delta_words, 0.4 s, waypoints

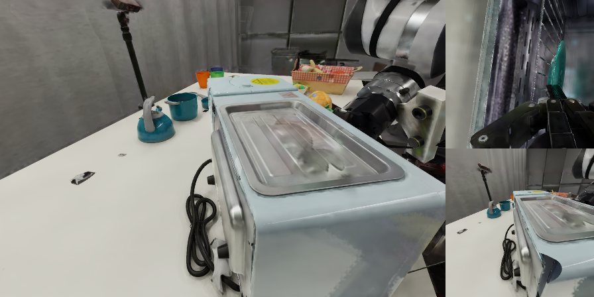R 149 220 302, -78 40 -49, -35 -92 -19, 3. Camera 336, -2 51 86, 100 4 0

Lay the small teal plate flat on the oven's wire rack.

R left 2 down 4 away 1 tipaway 2 cw 1 close 3
